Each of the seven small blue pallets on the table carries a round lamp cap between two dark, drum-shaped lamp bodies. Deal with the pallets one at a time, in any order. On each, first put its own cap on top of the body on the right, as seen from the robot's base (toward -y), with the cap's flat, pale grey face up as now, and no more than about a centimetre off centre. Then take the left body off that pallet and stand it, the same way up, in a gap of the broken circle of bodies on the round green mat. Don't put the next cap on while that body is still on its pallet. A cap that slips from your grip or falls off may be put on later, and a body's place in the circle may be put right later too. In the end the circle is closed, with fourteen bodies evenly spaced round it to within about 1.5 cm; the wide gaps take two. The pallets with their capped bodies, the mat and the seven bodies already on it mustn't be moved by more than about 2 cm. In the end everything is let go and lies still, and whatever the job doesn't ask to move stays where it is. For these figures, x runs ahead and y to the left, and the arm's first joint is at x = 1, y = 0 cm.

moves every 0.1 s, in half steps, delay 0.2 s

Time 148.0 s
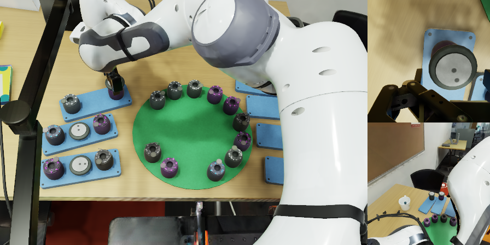C557 R459703410500600501544501410082e534582335

R411496462500506500500
R418500469503506501500
R427504478503506501500
R435508484503506501500
R444510491503506501500
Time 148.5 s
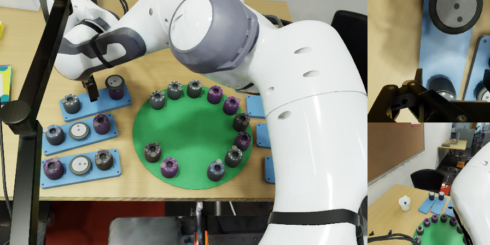C557 R443701401499600502545502411082e527582333

R454512496503506501500
R462518500500506500500
R469522502500508500500
R473524503500508500500
R475526502500508500500
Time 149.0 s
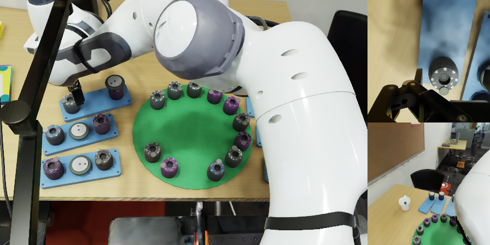C557 R435700398499600503545503411082e522582332

R477524501500506500500
R476522504502506499500
R479522505502506499500
R481520506502506499500
R486518509500506500500
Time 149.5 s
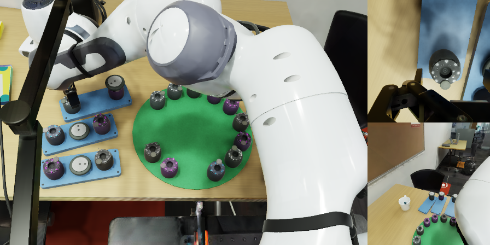C557 R432702396498600503545503411082e520584331

R491516510500506500500
R493516511500506500500
R493516511500506500500
R493516511500506500500
R494514508500506500500
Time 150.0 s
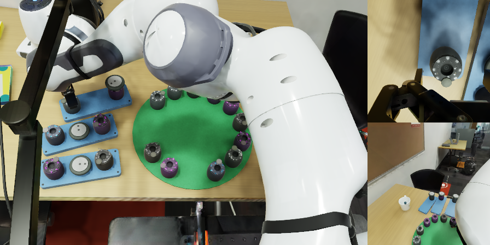C557 R432703396498600503545504411082e519585331

R495508510
R497500509
R501496508
R501494504
R502494499
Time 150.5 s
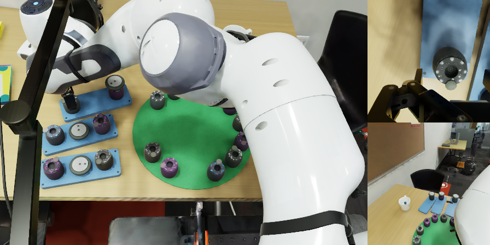C557 R431705397498600504542504409082e518588330

R501496496
R500498494
R501498496
R501498496
R503500497
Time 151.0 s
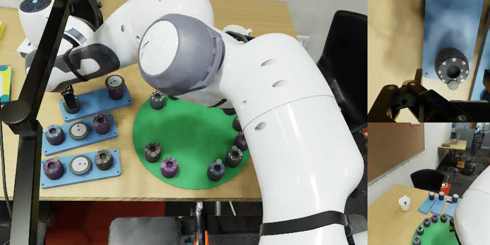C557 R430704397499600504542504409082e519589330

R503500497
R503500497
R503500497
R503500497
R503500497e522518508
Re539542514
Re551566514
R500506500e550576511
R500512500497504503500
R498512501
R499506503
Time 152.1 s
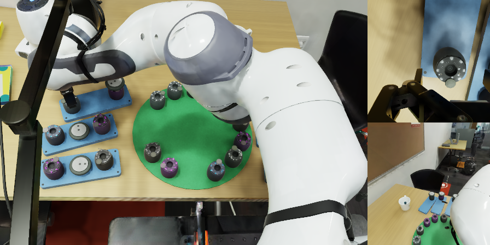C557 R431704397498600503543504410082e524595332

R497494509
R499486515
R501486515
R501492510
R502498506
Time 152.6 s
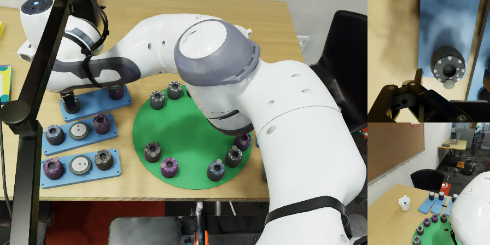C557 R430704396498600503542503409082e525599332

hold
hold
hold
R504502499
hold
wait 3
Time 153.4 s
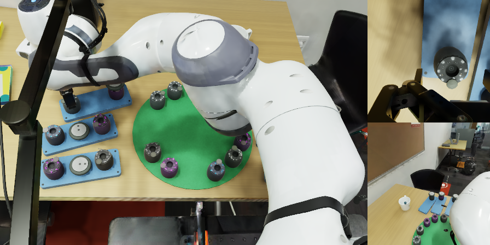C557 R431704397499600503542503409082e524599332

hold
R498520501
R496542501
R496560499
R496574499e468530481
R491558503502498506500e473524484
R489536506500498506500
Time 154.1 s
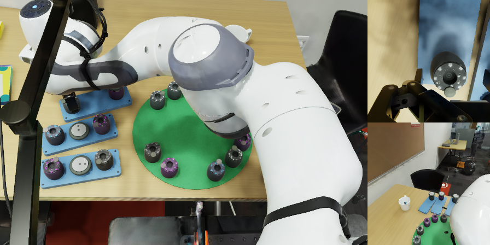C557 R432710396501600503542502409082e523601331

R488512508500498506500
R485500507498498507500
R487500506498498507500
R488502502498496507500
R490502501499498504460
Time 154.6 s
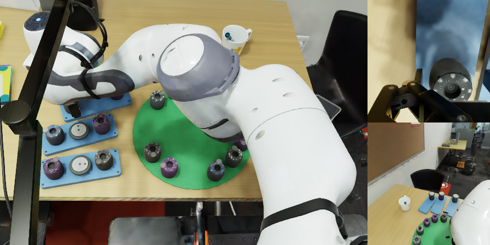C557 R432715397501600504542504409082e521603330

R494504500499498503460
R496504499499500503460
R497502499500500500460e493494498
R500502500500500500460e496494499
R502502499500500500460
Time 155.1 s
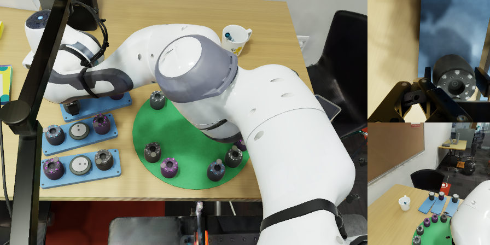C557 R431715397498600504542504410054e520603329

R505484496502500499460
R509468490502500499460
R511442490
R514418487e536414526
R515410489e534408525
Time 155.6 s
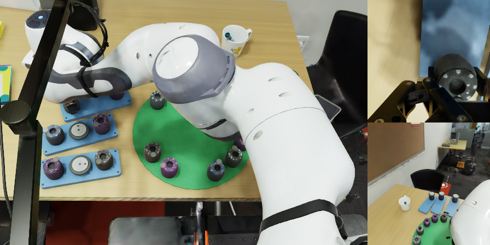C557 R430713397498600504543505410053e520600330

R518412490
R518432492
R516452490
R519472487496502495490
R520484485496502495490
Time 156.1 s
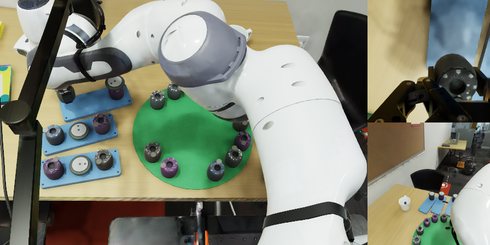C557 R428701399496600505543506410053e522592332

R521488482496502493490
R521488482496502493490
R520488483496502495490
R520488483498502494490
R518488485498502494490
R515488489
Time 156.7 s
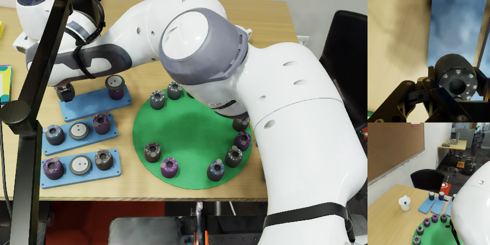C557 R429700398496600504543506410053e523591332

R508492493
R503496495
hold
hold
R497502503
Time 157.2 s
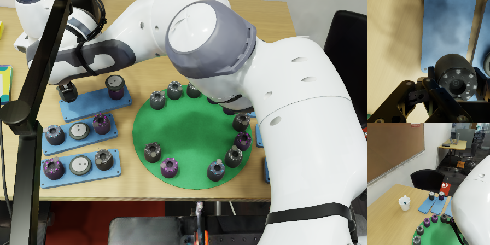C557 R431698396499600504542504409053e524588333

R497502505
R497502505
R497502505
R497502505
R497502505
R497502505
R505498503
R513492502
R542488499500494500490
R569484492500488500490
R587480488501484502490
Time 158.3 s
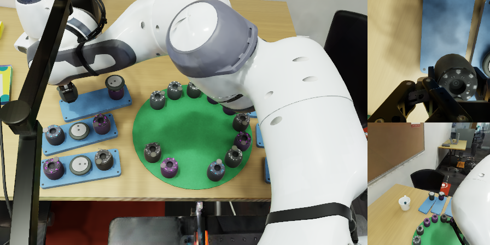C557 R433698397499600503542504409053e527587334

R598480484501476502490
R599482479501472504490
R591484476501468504490
R588488474501466504490
R588490472501464504490
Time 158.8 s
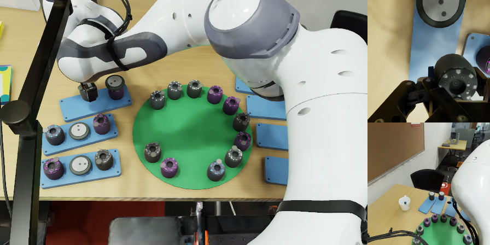C557 R450697397500600503550502414053e540582336

R585492476502466506490
R583498478502466506490
R584502480502464506490
R580506481504464505490
R576514483504466505490
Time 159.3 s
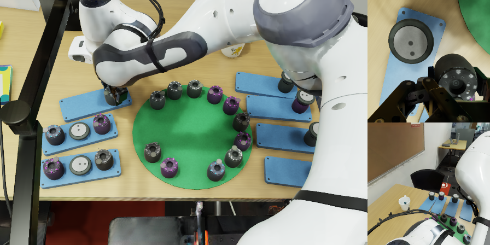C557 R468699395500600502565501424053e556577337

R572518482504466505490
R564530485504466505490
R553534488502466506490
R531526492503472508490
R511526494503476508490
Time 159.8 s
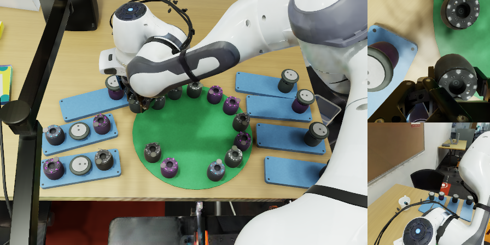C557 R486706393500600501577501436053e566577335

R497526497503480509490
R488530496503482509490
R484530497503484509490
R483526499503486509490
R480520503503490509490
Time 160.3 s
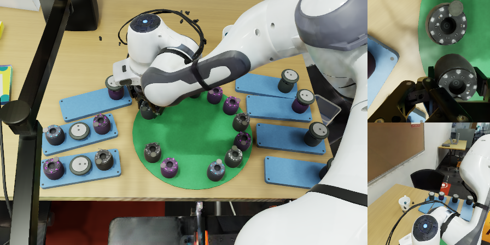C557 R492712392501600501583500444053e569578335

R479518505503492509490
R477516506503494509490
R477518506503494509490
R477520506503494509490
R475514506503494509490
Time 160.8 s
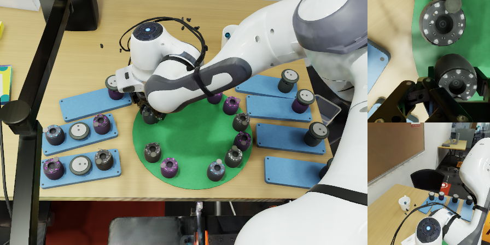C557 R493715390501600501584500445053e569580335

R472510510503494509490
R470504510503496509490
R470502512503496509490
R470500512503496509490
R470502512503496509490
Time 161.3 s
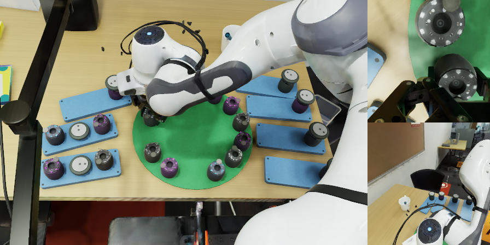C557 R493717390501600501584500445053e570582335

R475502508503496508490
R480502504
R488500502
R492500501
hold
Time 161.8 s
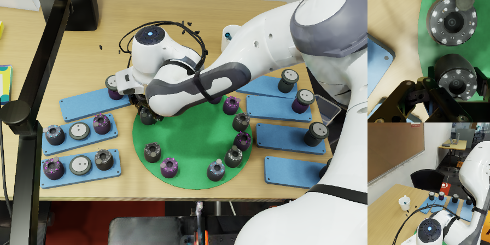C557 R490717391497600502585504447053e569583335

hold
hold
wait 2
R500500500499500498529
R500502500499500498529
R502502499499500498529
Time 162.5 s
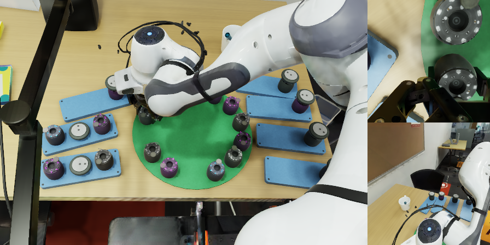C557 R489717391496600502585505447053e569583335

R502502499499500498522
R503466491499504498514
R503430484499506498506
R484414478499516498500
R473410469498526494500
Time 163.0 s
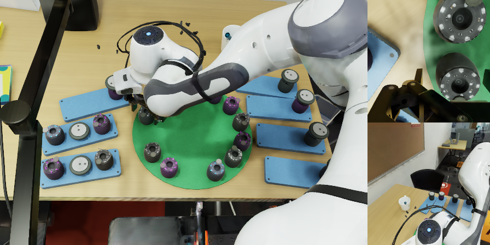C557 R487716392495600503585506447082e569582335

R456426458496534493500
R444446452495538491500
R439462451495538491500
R433474453494538489500
R432478455494540489500
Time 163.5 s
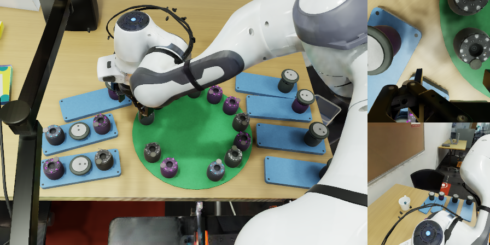C557 R475705388494600503574507434082e565578336

R433480465497540491500
R431482471497540491500
R430486473497540491500
R432488474497540492500
R435492476497538492500
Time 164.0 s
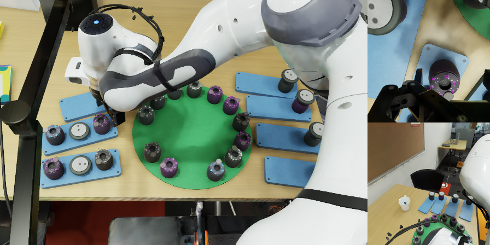C557 R459703381496600502559504419082e554577337

R442496477497534492500
R453500480496532493500
R463504483496528495500
R472504486496524495500
R482504489496520495500
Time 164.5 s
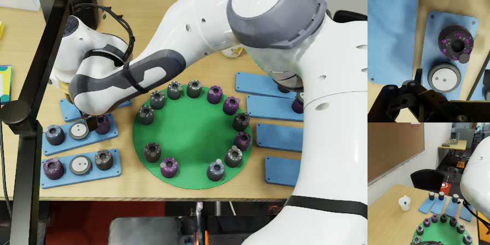C557 R446702376498600502544503410082e544578337

R489506491496518495500
R491508492496516495500
R494510494496516495500
R494510494496514495500
R493510492496514495500
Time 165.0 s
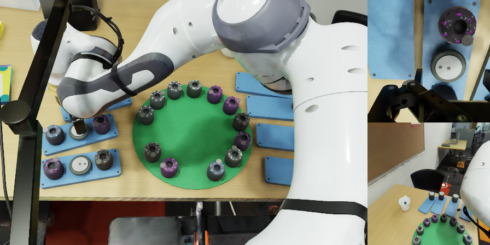C557 R441703375498600502537503407082e539579336

R498508494496512495500
R503506495498510494500
R508502497498508494500
R510500499498508494500
R513500500498508494500
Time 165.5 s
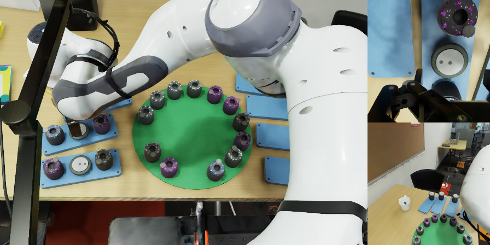C557 R439704374497600501534502406082e538581336

R512500498498508494500
R510500499498506494500
R508500499
R504498501
R504496501
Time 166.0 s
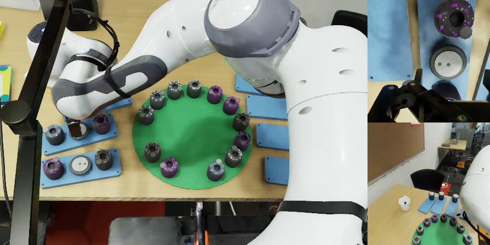C557 R440705374499600500531500405082e537581336

R503496501
R505494503
R505496503
R504496501
hold
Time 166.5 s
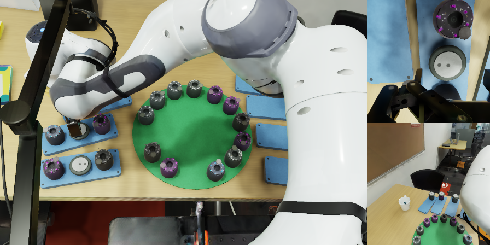C557 R440705374500600500530500405082e537581336

R501500496
R501500496
R501500496
R501500496
hold
R498530501
R497558505
R494558506
R487566506
